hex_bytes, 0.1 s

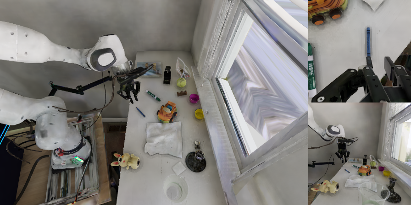R -111 636 540, 27 92 -29, -78 3 -62, 26. Camera 720, 0 77 63, 100 0 0

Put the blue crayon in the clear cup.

800800800800800800B4F
